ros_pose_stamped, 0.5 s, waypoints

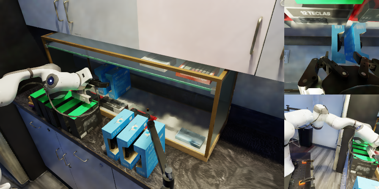R 780 -221 187, 75 -45 -48, 51 86 0, 80. Camera -252 -552 793, 83 8 -56, 6 -100 -6
pose: {position: {x: 0.7798, y: -0.2205, z: 0.1875}, orientation: {x: 0.229, y: 0.830, z: -0.137, w: 0.490}}
gripper: {position: 0.0804}

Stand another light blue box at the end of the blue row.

pose: {position: {x: 0.8210, y: -0.2465, z: 0.1910}, orientation: {x: 0.228, y: 0.830, z: -0.134, w: 0.491}}
gripper: {position: 0.0809}
